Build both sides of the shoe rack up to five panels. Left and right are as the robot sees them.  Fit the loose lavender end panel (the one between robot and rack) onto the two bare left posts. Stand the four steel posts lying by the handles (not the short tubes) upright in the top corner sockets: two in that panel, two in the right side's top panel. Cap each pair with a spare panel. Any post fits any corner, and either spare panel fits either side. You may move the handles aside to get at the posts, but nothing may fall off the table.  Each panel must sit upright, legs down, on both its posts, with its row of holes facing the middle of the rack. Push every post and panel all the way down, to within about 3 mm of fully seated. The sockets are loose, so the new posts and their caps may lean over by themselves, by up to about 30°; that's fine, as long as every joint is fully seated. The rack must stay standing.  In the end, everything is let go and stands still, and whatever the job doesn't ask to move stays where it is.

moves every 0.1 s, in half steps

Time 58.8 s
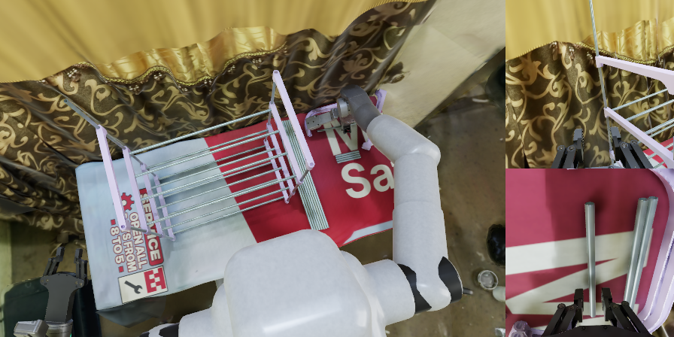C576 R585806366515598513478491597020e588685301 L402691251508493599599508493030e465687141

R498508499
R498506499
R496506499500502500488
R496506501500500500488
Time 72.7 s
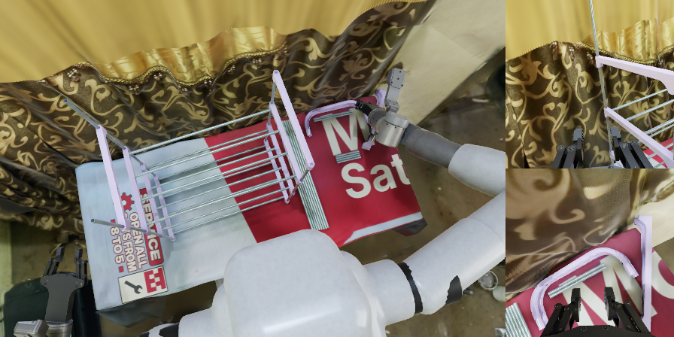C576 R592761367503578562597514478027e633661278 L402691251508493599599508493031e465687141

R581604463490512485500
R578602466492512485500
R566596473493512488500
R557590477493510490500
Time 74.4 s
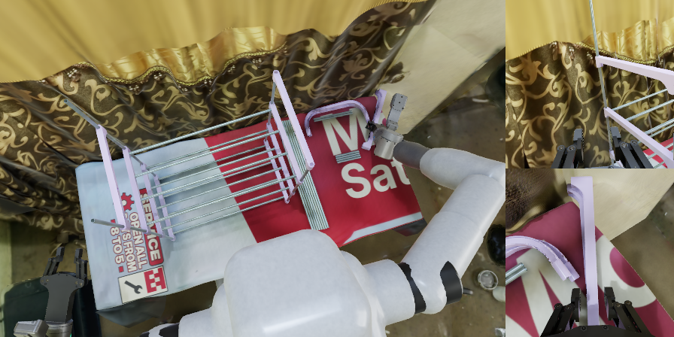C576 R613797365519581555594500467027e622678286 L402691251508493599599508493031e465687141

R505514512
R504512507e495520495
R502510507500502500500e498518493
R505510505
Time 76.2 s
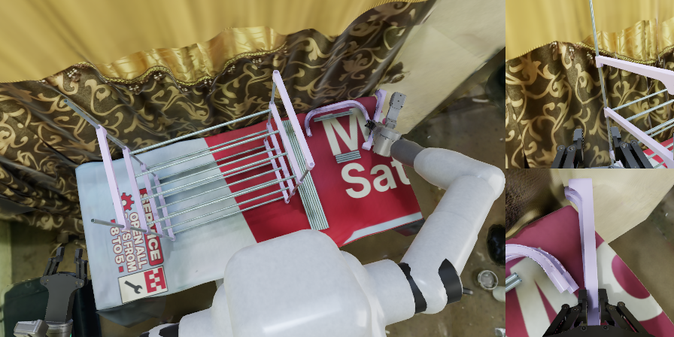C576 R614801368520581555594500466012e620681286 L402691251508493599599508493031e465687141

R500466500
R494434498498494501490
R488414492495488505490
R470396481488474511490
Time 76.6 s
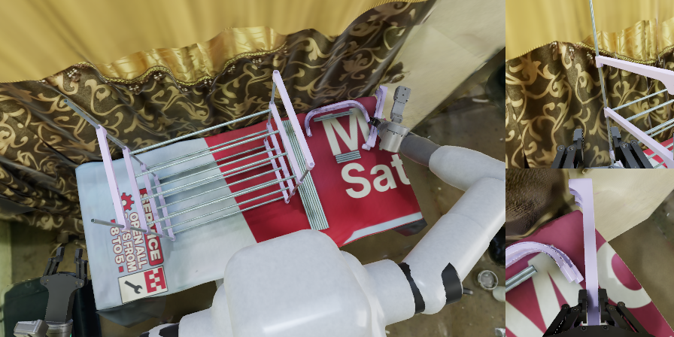C576 R612788366514584553596501473012e627672283 L402691251508493599599508493031e465687140

R453392468481460515490 Le493488494
R446396464479456517490 Le493486494
R444404463476454518490
R442412465474454518490
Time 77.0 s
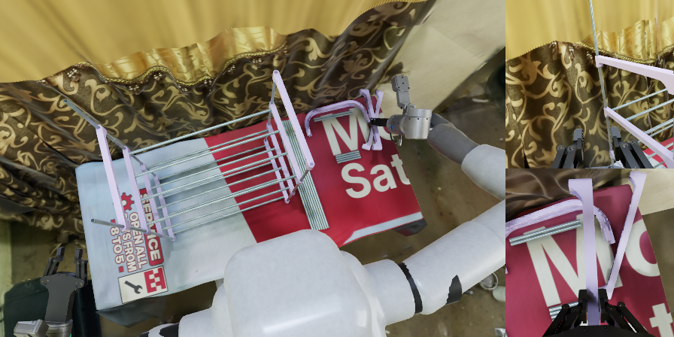C576 R600770356488593536599511505012e636661274 L402691250508494599599509492031e464686140

R443414465476456518490
R436408469480454519490
R431400472482454518490
R428390482491458518490
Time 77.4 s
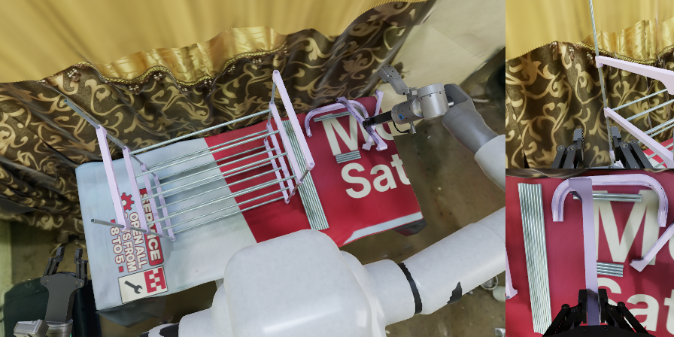C576 R587752348467594513590527534012e637657272 L402691251508493599599508492031e464685140

R424388489498460520490
R423386494506464523490
R423384501512466522490
R425384508519470522490
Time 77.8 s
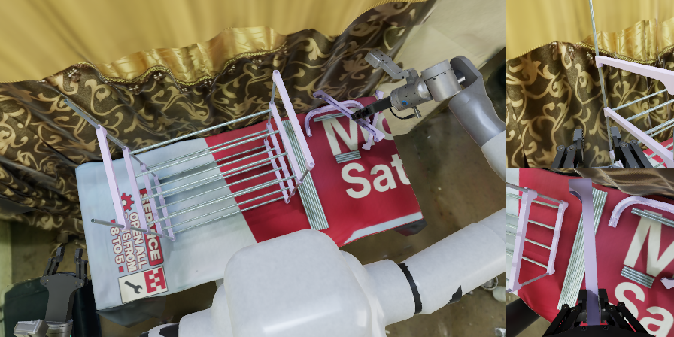C576 R571729346451587506573537558012e637654272 L402691251508493599599508492031e464685140

R426384512523474523490
R427384516527478522490
R428384519531480523490
R428384519535480524490
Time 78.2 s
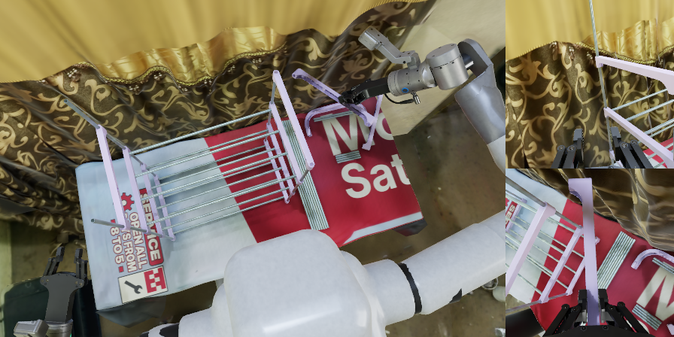C576 R556706349436576513556535575012e637652272 L402691251508493599599508492031e464685140

R428386519535482524490
R423388513533480522490
R419390508534478520490
R414392502534474518490
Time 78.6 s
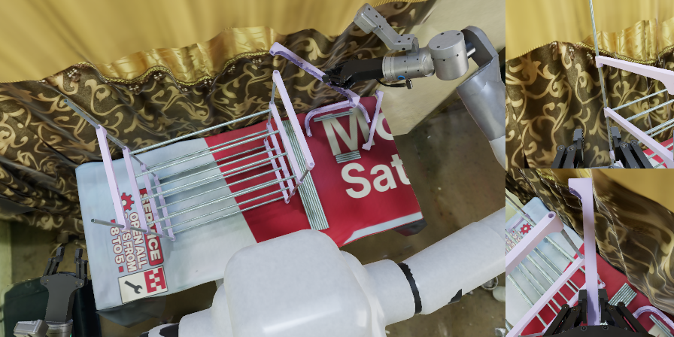C576 R540684352423561519539523589012e636651274 L402691251508493599599508492031e464685140

R411396497535472516490
R407402490535470510490
R405408483533470507490
R398414471533466501490 L505486505500504506500
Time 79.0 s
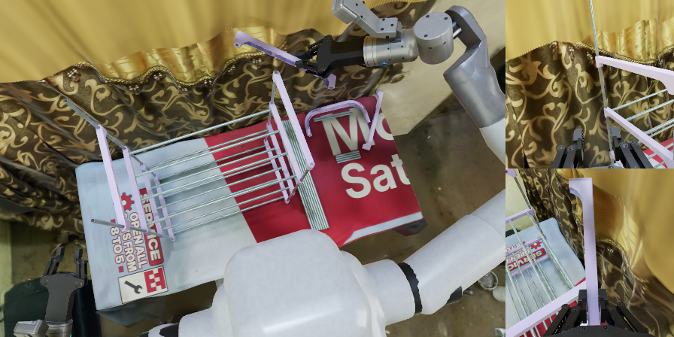C576 R521665349415551514518502598012e630647282 L402690251508493599599509492031e463685140

R396424462533464495490 L507472512499506512500
R391434452532464490490 L514446523496510522500
R390442448532466488490 L520430533494514529500
R387450443534468489490 L526408541491518537500
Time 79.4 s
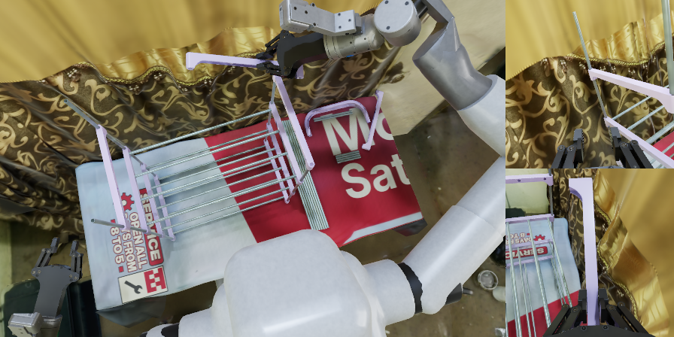C576 R500653340416555505493479598012e618639292 L405679256517498599596524484031e457683140

R385454442536468490490e426442535 L529394546490518541500
R383460444538470492490e421444529 L534386547491518545500e417486514
R384466446538474492490 L537386546491520545500e405488525
R383476444537476494490 L537384544493520546500
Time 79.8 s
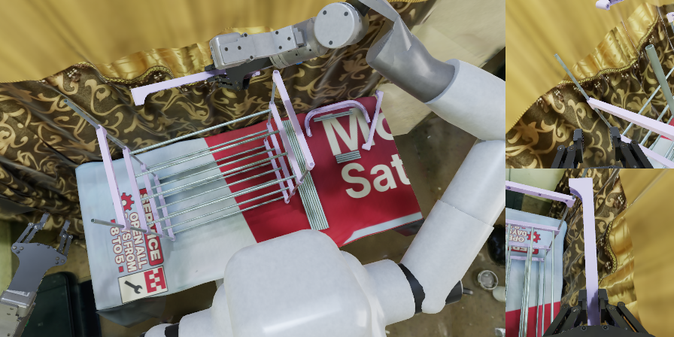C576 R476646329419558503472456585012e602629298 L411657265528512595582549470031e439678143

R381476443538478496490 L535388543494518544500
R383480444538478498490 L533408551493514540500
R387482445538478498490 L533426559493514538500e393466567
R399486452534482499490 L531452567495514532500e401472576
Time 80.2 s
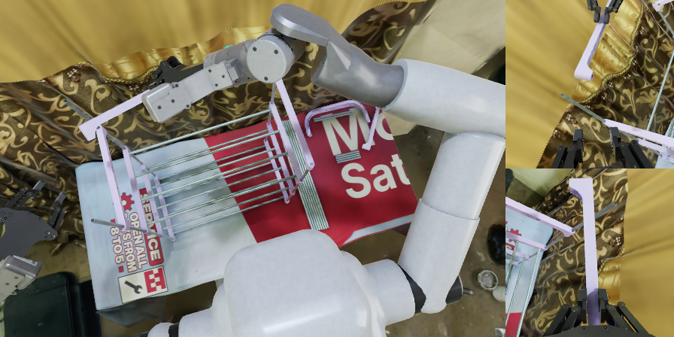C576 R453642318419558507460436566012e584621300 L417641276533526591563566459031e419670153

R411488456531484501490 L530464571499514527500
R428492467525488499490 L521480564498510522500
R439494472520490497490 L519490557499508518500
R455494483515494500490 L513494541499506512500
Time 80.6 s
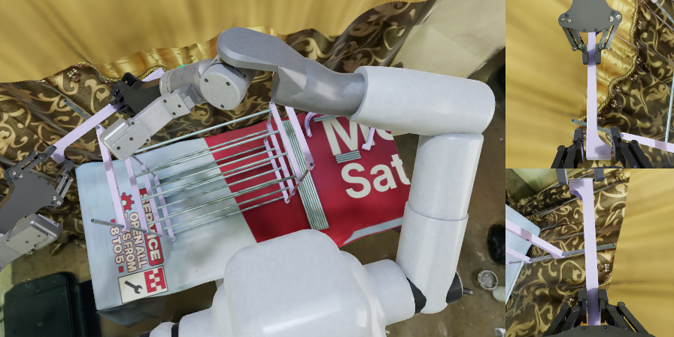C576 R439640311418557509454427551012e572617299 L422638289535532588549574454031e407665165

R468496489511494499490 L510496530500506508500e474498540
R487500496506498500490 L502496513e485504525
R496500501 L503496503
hold
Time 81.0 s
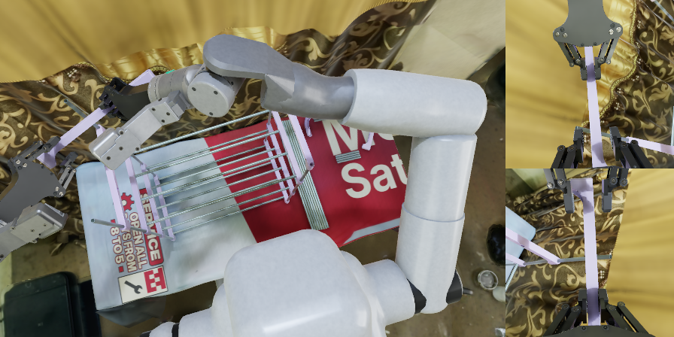C576 R436640309418557509454425547012e569616298 L423637292536532588546576453031e404664170

R501500504
R501500504
R501500504
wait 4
L498510514
L497518526
L500522529498500499500
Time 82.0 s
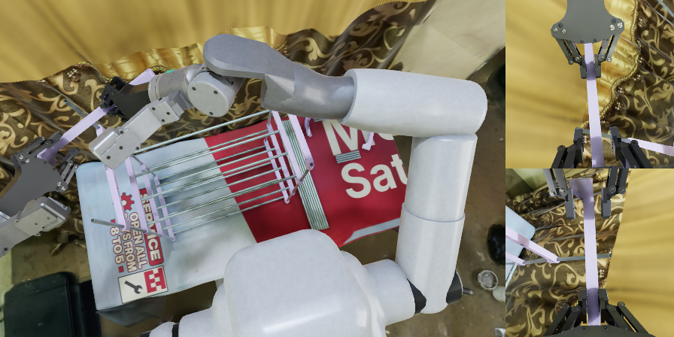C576 R436640310418557510454425547012e569616298 L422639295535532588546576453031e403664170

L499512516
L498510514
L496510515
L498510516499500498500
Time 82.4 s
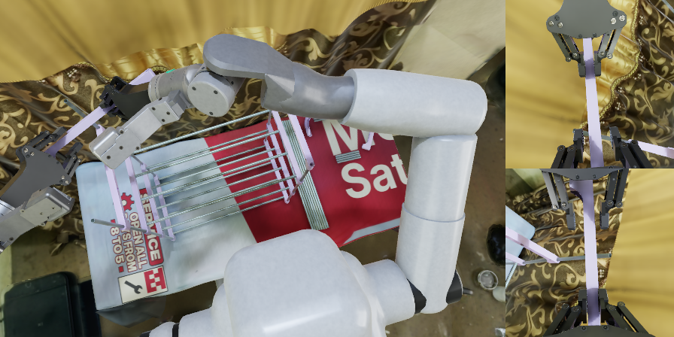C576 R436640310418557510454425547012e569616298 L422641298535533588546575453031e402663172

L499508512e494504513
L499506510e494506513
L499502510
L499504510
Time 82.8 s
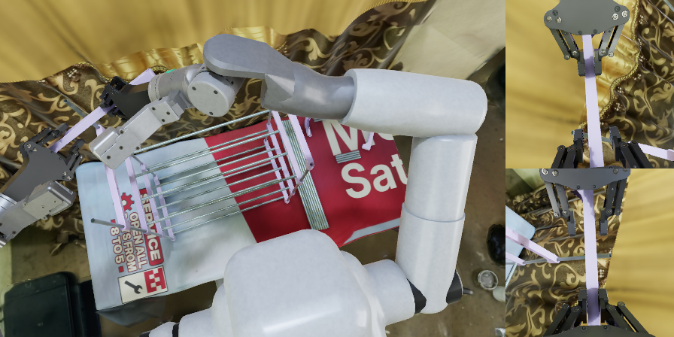C576 R436640310418557510454425547012e569616298 L422643300536533587547574453031e401664173

L499504510
L498504506
L499502504500502500470
L498500501500500500470
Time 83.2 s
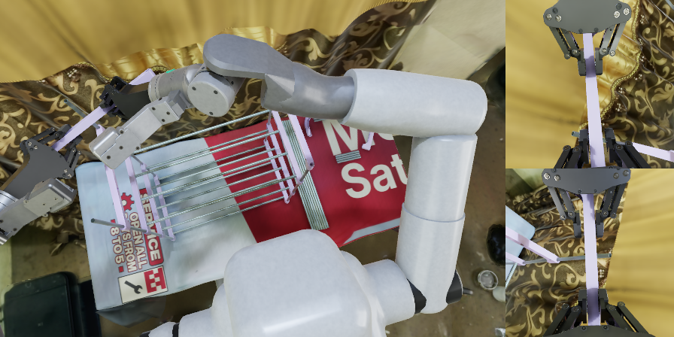C576 R436640310418557510454425547012e569616298 L422643301536533587547575453016e401663174

L499500502500500500482
L500502500500500500488
L500500500500500500488
L500500500500500500488
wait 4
R500500500500500500519
R500500500500500500519
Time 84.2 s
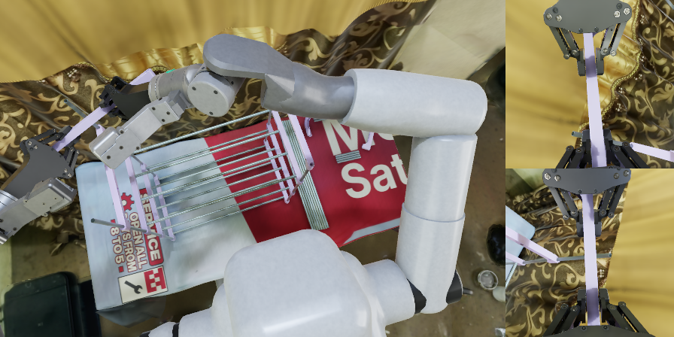C576 R436640310418557510454425547021e569616298 L422643301536533587547575453013e401663174

R500500500500500500516
hold
hold
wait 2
R512490493
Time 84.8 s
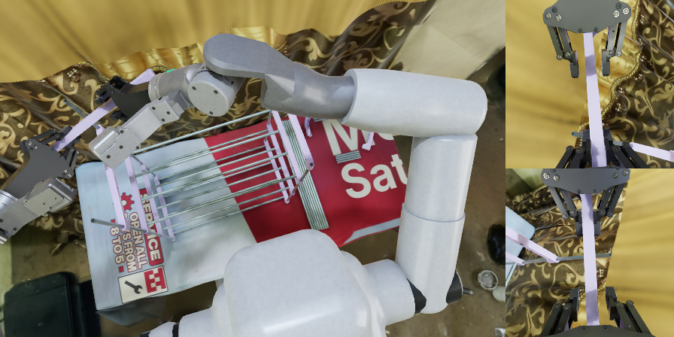C576 R436639310418557510454425547030e570616298 L422643301536533587547575453013e401663174

R525478486
R541454481
R554440480498498501500
R550414485493492509500 L508492494501506496490
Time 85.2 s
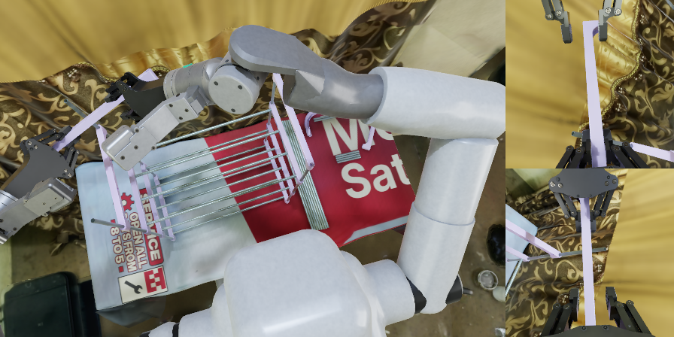C576 R445630307418556508454425548030e576614296 L422643300537533587547574452013e401663174

R543400489490488512500 L516482488504514495490
R518390497484482520500 L523468479507522491490
R495386496477476529500 L531458471510530488490
R490400493473476530500 L544446463516538482490
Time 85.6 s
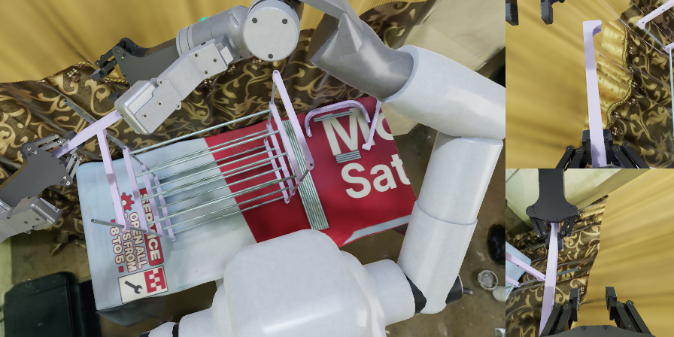C576 R448608305410542490459425551030e578615297 L429636295555524580543574448013e401664175

R494408486473474528500 L551440459517542478490
R509428476476476524500 L554440455520540474490
R521444471479480521500 L558440456522540473490
R545470459482476518500 L557448454523536471490
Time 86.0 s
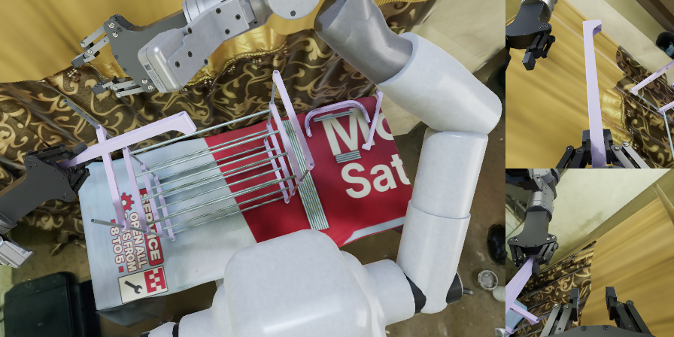C576 R451594299408524469462426556030e577620300 L442622285579500561541574447013e400664175

R560490449482470518500 L556452456523534471490
R576518445482464518500 L551460460520528474490
R587536442484458518500 L545464465517524476490
R576544445487462515500 L538472469514520479490
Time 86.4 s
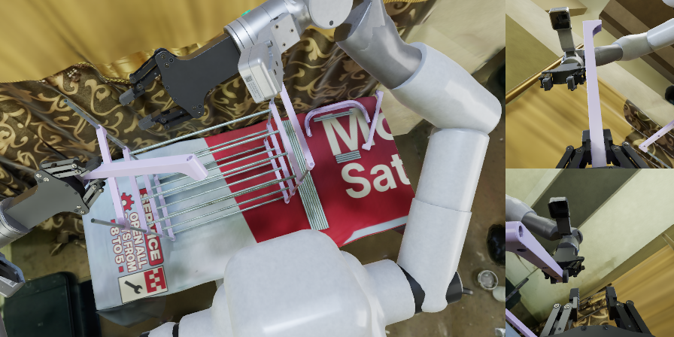C576 R466597288417508444457427553030e586632304 L452613276587477543544574450013e400664175

R557542446488468513500 L530478475511516482490
R529530444491474510500 L521484483508512488490
R507522446492482506500 L516490488505508491490
R492510456495490503500 L508494494502504494490
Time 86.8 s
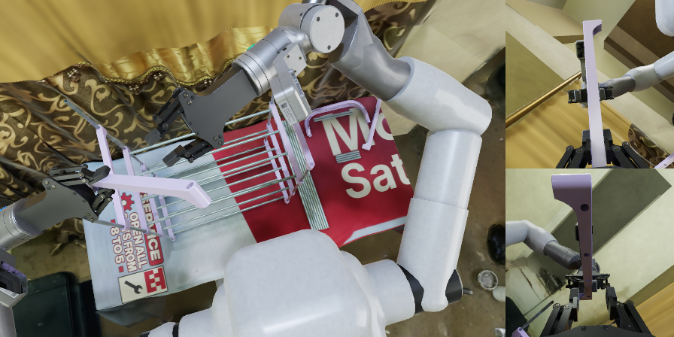C576 R471602278426499432454427550030e588640306 L456610273588468534546573450013e400664176

R487506467498494501500
R490502483
R496502493
hold
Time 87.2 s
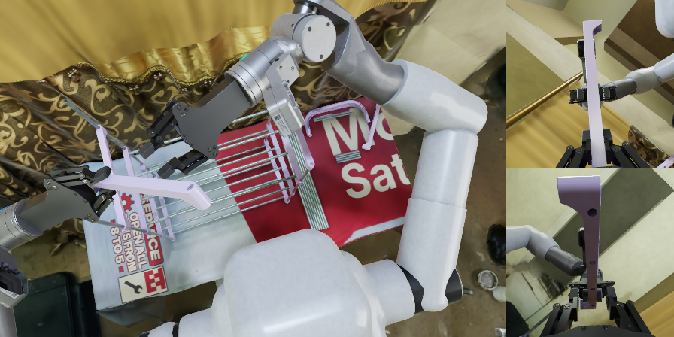C576 R470603275428499431454427550030e587640307 L456610273588467534547573450013e400664176

hold
R487500486
R478496475
R478498469
R487500482
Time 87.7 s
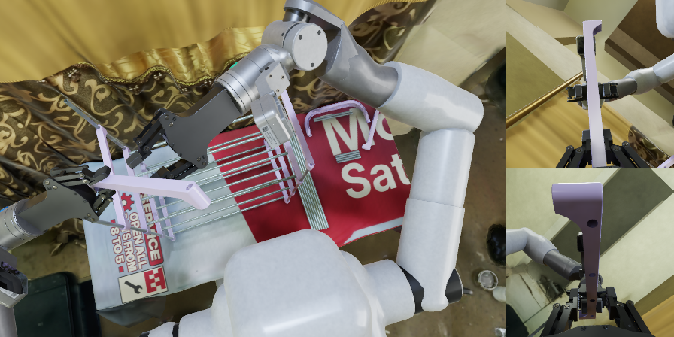C576 R466602271428498431454427550030e584639307 L456610273588467534547573450013e400664176

R488500484
R487500486
R488500484498498499500
R489500487
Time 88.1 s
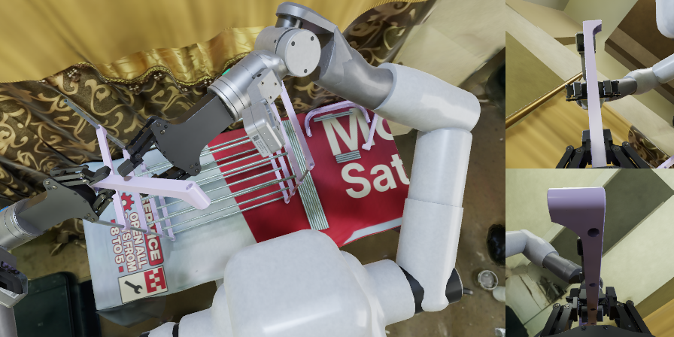C576 R464601268428498431454427550030e583639307 L456610273588467534547573450013e400664176

R491500489
R493500490
R493500490
R491500487
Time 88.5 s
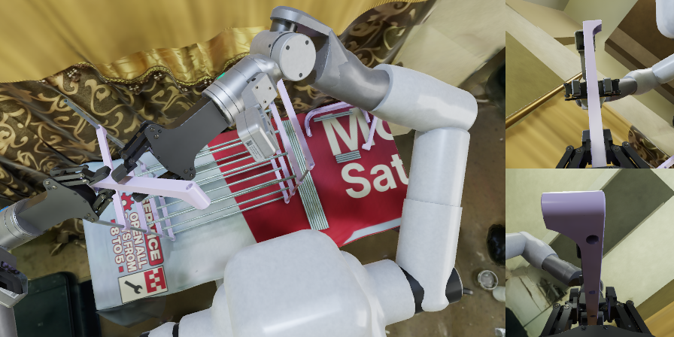C576 R462601267428497431454427551030e581638307 L456610273588467534547573450013e400664176

R494500492
R497502495500498500470
R499502498500498500470
R500502500500500500482
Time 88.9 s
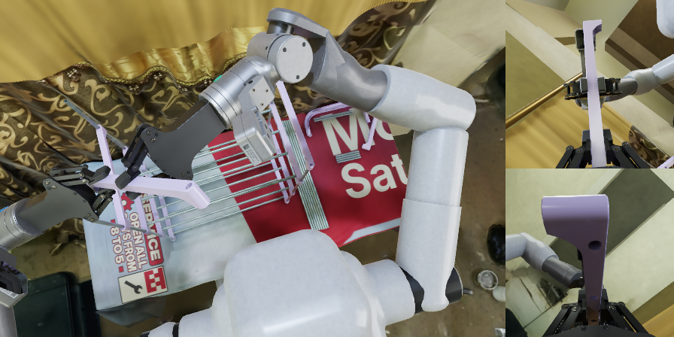C576 R462601266428497430453427550012e581638307 L456610273588467534547573450013e400664176

R500502500500500500488
R500502500500500500488
R500502500500500500488
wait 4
L500500500500500500519
L500500500500500500519
L500500500500500500516
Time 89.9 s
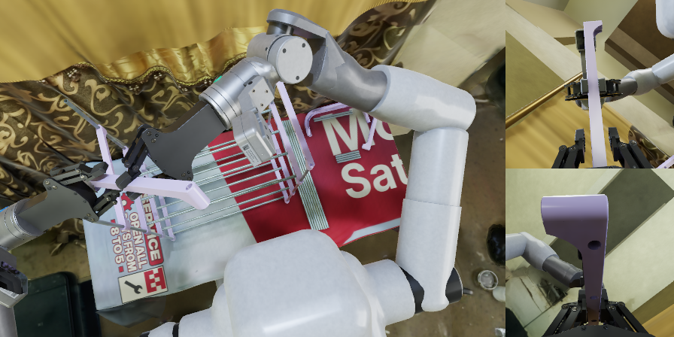C576 R462601266428497430453427550013e581638307 L456610273588467534547573450029e400664175

hold
hold
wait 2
L488502490
L474502480
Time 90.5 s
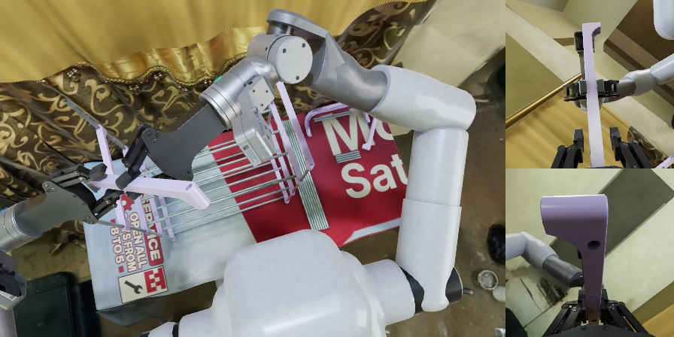C576 R462601266428497430453427550013e581638307 L455610271588467534546573450031e401665174

R490506505504506501490 L450504471
R478512510510510503490 L435504467498496499500
R462528516518518503490 L423514472490484493500
R451536519522524504490 L418524474483476487500
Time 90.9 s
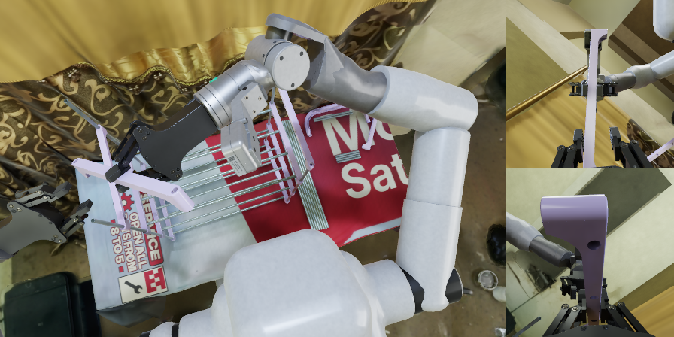C576 R456604269421501438461422548013e581637306 L442613266585466541552568449031e406669167

R437546524529530506490 L432538483474468482500
R429552530533536509490 L449546490468462480500
R427556529535536510490 L457554490466462480500e588536423
R427560529537536509490 L456558487466462480500e592530433
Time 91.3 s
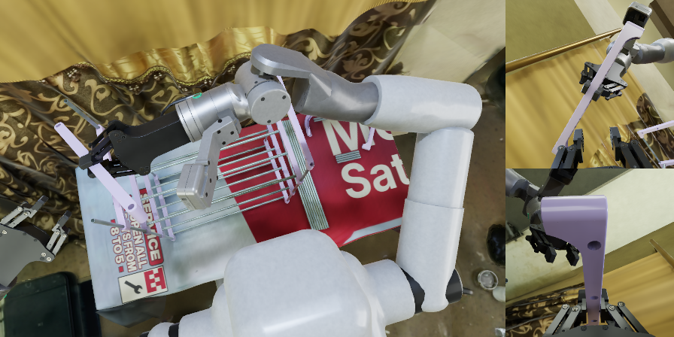C576 R441614277407506463479409536013e579633306 L430623264566468568573547452031e421675152

R428554527535536508490 L443566482466462480500
R430552526535536508490 L431576478464462479500
R437546524535536508490 L421580477465464477500
R442544521535534508490 L418582474466466480500e567514476
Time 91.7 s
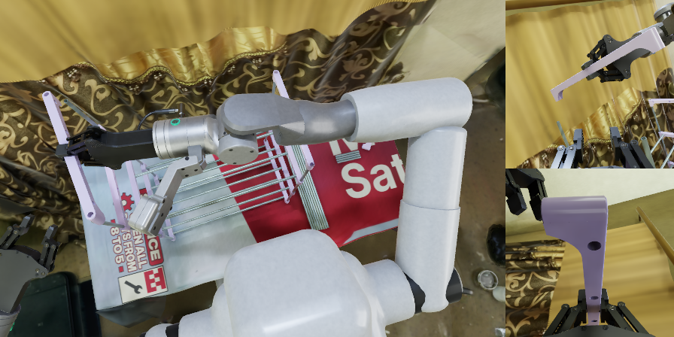C576 R428623284400505492494401516013e573629304 L416639259541480589590524463031e438676142

R450546515531528509490 L424574476470470483500e549522487
R455554512525524507490 L432558476478472483500
R469560508516516502490 L445550480481478486500
R480562503510508501490 L453544482482482489500
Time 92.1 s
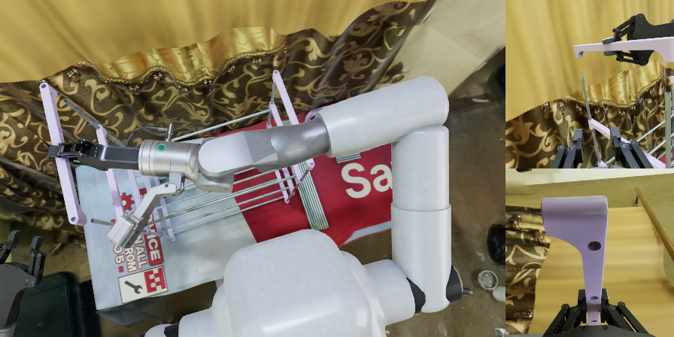C576 R420632287400499508501400500013e565628304 L404650255524492597597509477031e446677140

R491550504506504500490 L466532488486486492500e510518503
R496540499 L476524491489490495500e504528507
R499520498 L487504494
R498510499 L493500496
